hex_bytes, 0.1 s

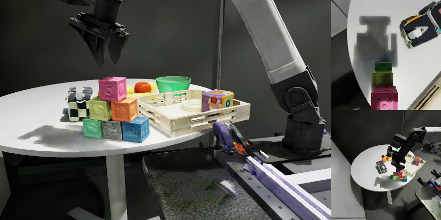R -143 74 660, -36 92 13, 29 -1 96, 74. Camera 278, 0 29 96, 100 0 0

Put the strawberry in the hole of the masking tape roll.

8798887617E587E843000
